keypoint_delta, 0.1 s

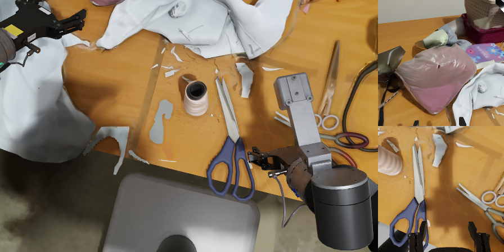R 154 680 65, -6 94 32, 99 1 16, 70. L -228 635 314, 44 57 69, 85 -2 -52, 70. Camera 764, -1 99 15, 100 1 0

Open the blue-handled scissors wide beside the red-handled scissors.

R488504496502502500502500498
